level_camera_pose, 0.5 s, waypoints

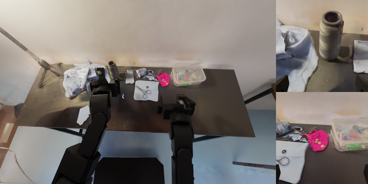R 145 524 217, 3 35 94, 100 -3 -2, 99. L -155 537 310, -7 55 83, 100 2 7, 79. Camera 659, -1 90 43, 100 2 0
R536631304503535594600497498099 L461634327493555583600502507079

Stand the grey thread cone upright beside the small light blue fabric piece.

R537631304503535594600497498099 L465634334494553584600501507080
